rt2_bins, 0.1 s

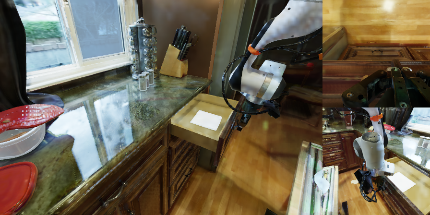R 349 -129 -132, 14 4 -99, -17 98 2, 0. Camera 205 604 338, 61 -63 -48, -72 -69 0

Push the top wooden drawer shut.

0 139 130 128 129 126 128 255
